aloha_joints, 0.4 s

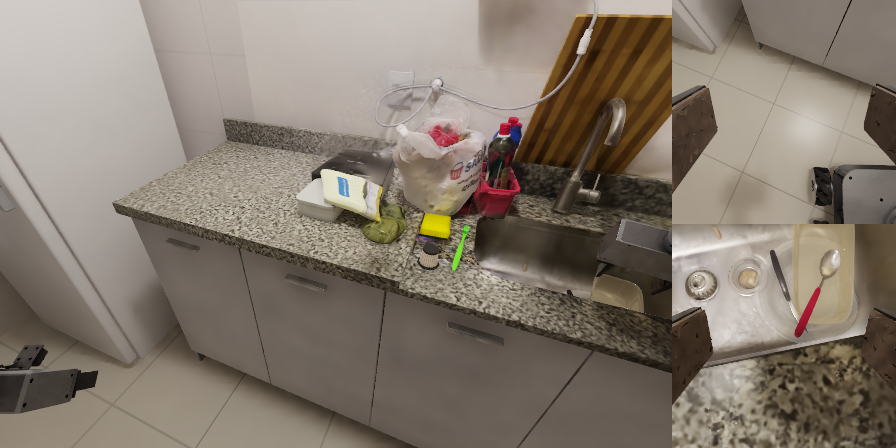R joints 104 -44 -79 -112 49 102 60, 531 -571 263, 42 -28 -86, -56 -83 0, 78. L joints 111 117 -80 -145 12 88 -7, 367 459 196, 56 4 -83, 3 -100 -3, 78. Torso joints 199. Base. Camera 81 -1 716, 82 0 -58, 0 -100 -1
[1.939, 2.040, -1.405, -2.534, 0.211, 1.529, -0.126, 1.00, 1.822, -0.769, -1.370, -1.957, 0.849, 1.781, 1.050, 1.00, 0.199, 0.000, 0.000, 0.000]

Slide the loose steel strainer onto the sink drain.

[1.939, 2.040, -1.405, -2.534, 0.211, 1.529, -0.126, 1.00, 1.822, -0.769, -1.370, -1.957, 0.850, 1.780, 1.050, 1.00, 0.199, 0.019, 0.001, 0.037]
